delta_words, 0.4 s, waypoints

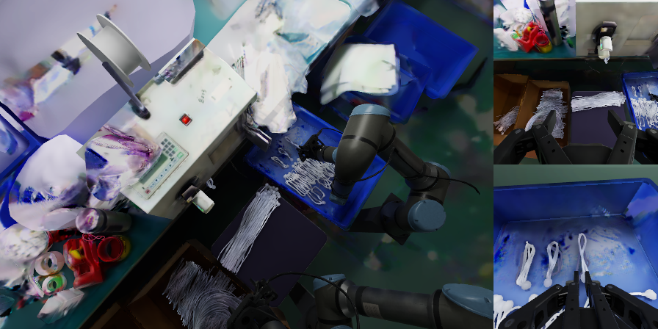R 281 1393 409, -45 81 38, 64 0 77, 13. L -12 821 -174, -37 87 31, 63 -1 77, 87. Camera 1147, 0 97 23, 100 0 0

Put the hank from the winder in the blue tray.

R left 1 down 5 tipaway 0 close 13
